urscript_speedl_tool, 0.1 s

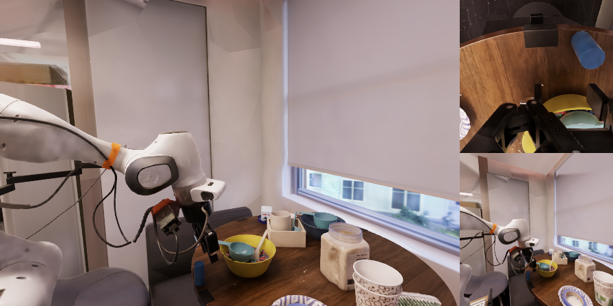R -61 334 584, 21 97 12, -46 -1 89, 52. Camera 437, 0 10 100, 100 2 0

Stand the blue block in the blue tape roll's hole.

speedl(in_tool([0.021, 0.039, -0.009, -0.03, 0.02, -0.05]), a=5)
rq_move(104)
